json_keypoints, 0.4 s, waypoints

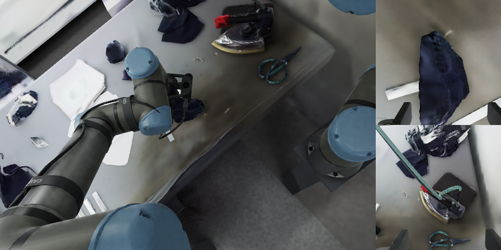R 374 -373 428, 48 -2 -88, -2 -100 2, 88. L 413 -22 71, 4 -4 -100, -76 65 -5, 87. Camera -1 -1 864, 39 -2 -92, -56 -80 -22
{"right": {"points": [316.6, -370.3, 533.5, 374.6, -319.2, 427.0, 372.8, -426.7, 428.8]}, "left": {"points": [408.3, -17.5, 190.7, 372.3, 12.8, 68.0, 453.6, -56.3, 73.6]}}

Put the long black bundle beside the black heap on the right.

{"left": {"points": [409.2, -20.1, 129.9, 372.8, 10.5, 7.3, 454.5, -58.7, 12.7]}}
